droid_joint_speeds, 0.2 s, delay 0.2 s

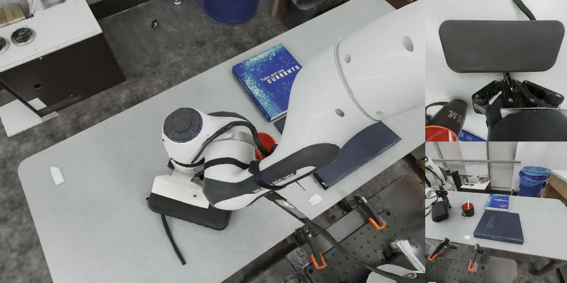R joints -13 42 37 -117 -46 146 104, 516 261 27, 1 2 -100, 74 68 2, 6. Camera 314 316 768, 33 -20 -92, -52 -85 0

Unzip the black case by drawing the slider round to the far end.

[-0.10, -0.14, -0.02, -0.25, -0.03, 0.15, 0.02, 1.00]
